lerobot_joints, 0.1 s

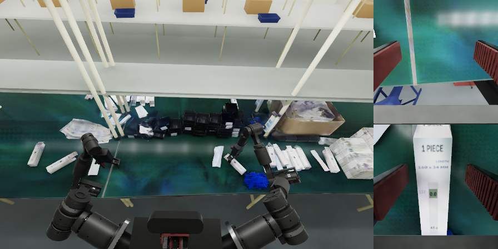R joints -66 56 101 -92 48 116 -16, 515 -391 45, 1 1 -100, 63 -78 0, 70. L joints 50 72 -96 -114 -47 142 -49, 380 457 148, 3 -3 -100, -1 -100 3, 86. Camera -118 -16 1248, 62 -1 -78, 1 -100 3
{"right_j1.pos": -65.9, "right_j2.pos": 55.9, "right_j3.pos": 101.2, "right_j4.pos": -92.0, "right_j5.pos": 48.4, "right_j6.pos": 116.0, "right_j7.pos": -15.7, "right_grip.pos": 82, "left_j1.pos": 49.7, "left_j2.pos": 72.1, "left_j3.pos": -96.0, "left_j4.pos": -114.1, "left_j5.pos": -47.3, "left_j6.pos": 141.8, "left_j7.pos": -48.9, "left_grip.pos": 100}

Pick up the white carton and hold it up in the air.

{"right_j1.pos": -67.0, "right_j2.pos": 56.5, "right_j3.pos": 100.6, "right_j4.pos": -91.5, "right_j5.pos": 47.7, "right_j6.pos": 114.1, "right_j7.pos": -16.1, "right_grip.pos": 67, "left_j1.pos": 49.8, "left_j2.pos": 71.8, "left_j3.pos": -96.2, "left_j4.pos": -113.6, "left_j5.pos": -47.3, "left_j6.pos": 141.6, "left_j7.pos": -48.4, "left_grip.pos": 100}
